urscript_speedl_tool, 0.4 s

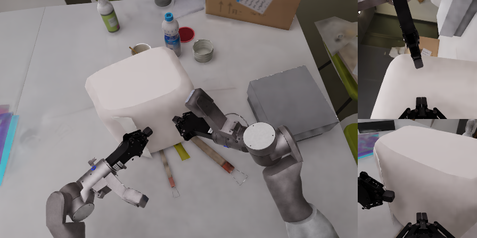R -63 641 316, -78 43 46, 51 0 86, 0. L -140 650 290, 71 1 71, 12 98 -13, 0. Camera 854, -8 89 44, 100 9 0

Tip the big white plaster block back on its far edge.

speedl(in_tool([0.015, 0.009, 0.003, 0.00, 0.00, 0.00]), a=5) # right
rq_move(255) # right
speedl(in_tool([-0.010, 0.001, 0.005, 0.00, 0.00, 0.00]), a=5) # left
rq_move(255) # left
